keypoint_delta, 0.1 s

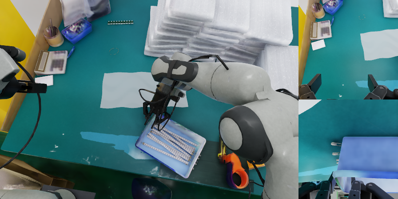R 2 906 322, -39 66 -64, 85 0 -52, 31. L -372 564 327, 5 88 47, 99 1 -13, 88. Camera 957, 0 90 45, 100 0 0

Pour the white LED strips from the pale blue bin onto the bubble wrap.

R501502500527500485474500517 L500500500504500499496500501
